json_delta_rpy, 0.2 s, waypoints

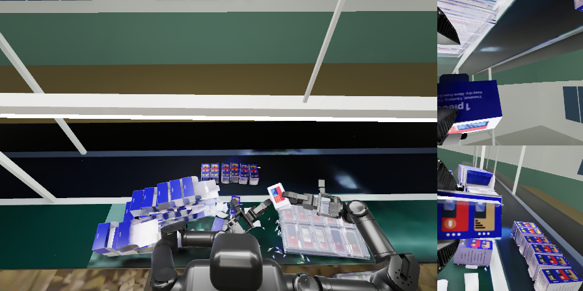R 418 -297 251, 42 85 -33, 10 -40 -91, 59. L 412 -232 190, 56 -82 -6, -4 -10 99, 79. Camera -99 49 1177, 70 0 -72, -1 -100 0

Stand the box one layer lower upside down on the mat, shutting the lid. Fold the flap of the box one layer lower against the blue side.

{"right": {"position": {"x": -0.6, "y": 1.2, "z": 0.8}, "rotation": {"roll": 0.1, "pitch": -0.1, "yaw": 0.2}, "grip": 0.57}, "left": {"position": {"x": 2.0, "y": -3.3, "z": -4.2}, "rotation": {"roll": 0.4, "pitch": 0.2, "yaw": 0.2}}}
